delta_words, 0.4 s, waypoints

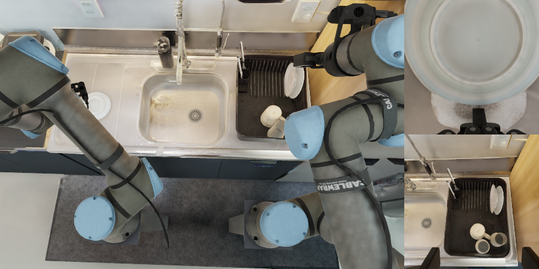R 284 606 385, 0 89 46, 100 1 -3, 88. L -589 1190 506, -8 100 -3, 38 0 -92, 0. Camera 1204, -1 95 31, 100 1 0

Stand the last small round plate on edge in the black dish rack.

L right 8 away 4 cw 1 open 1
